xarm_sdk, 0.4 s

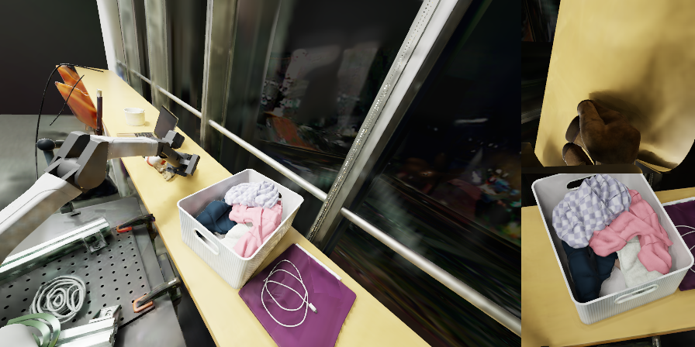R 515 446 63, 57 42 -71, -52 -48 -71, 53. Camera 300 -398 566, 59 65 -49, 80 -56 21
arm.set_servo_cartesian([515.0, 445.8, 62.9, -135.0, -3.4, -50.4])
arm.set_gripper_position(604)

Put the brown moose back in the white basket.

arm.set_servo_cartesian([513.5, 445.1, 39.9, -137.5, -3.6, -50.2])
arm.set_gripper_position(139)
